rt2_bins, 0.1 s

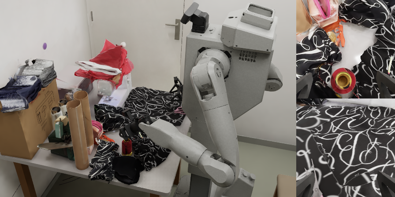R 306 -268 98, 76 31 -57, 38 -93 0, 89. L 391 233 161, 66 -30 -69, -41 -91 0, 89. Camera -239 1476 1323, 31 -76 -56, -93 -38 0

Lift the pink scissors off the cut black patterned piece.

0 117 124 124 125 132 133 3 127 127 129 128 131 126 4
